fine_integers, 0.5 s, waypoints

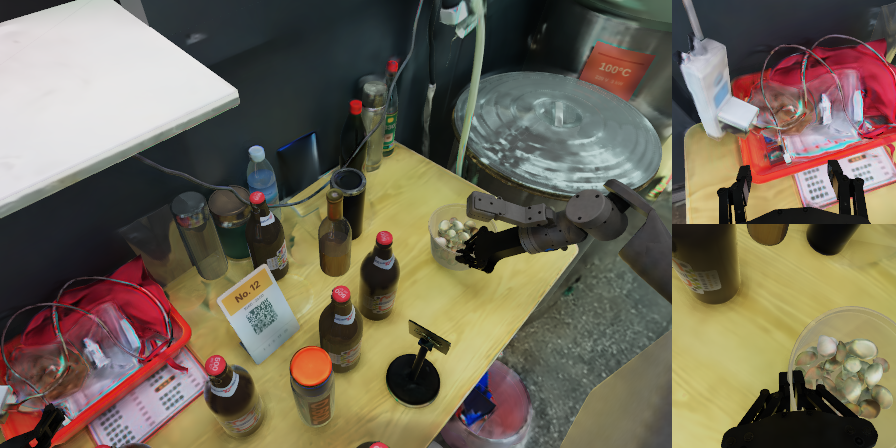R 336 -359 103, 61 25 -75, 54 -82 17, 5. L 565 341 209, 78 -21 -59, -25 -97 1, 72. Camera 168 163 798, 45 -46 -77, -72 -70 0
33639,-35883,10327,-27472,-9151,-10901,455,56468,34109,20899,26695,-3381,13606,7240

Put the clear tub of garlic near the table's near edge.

25549,-32047,9559,-26744,-10271,-10656,0,56468,34109,20899,26695,-3381,13606,7240
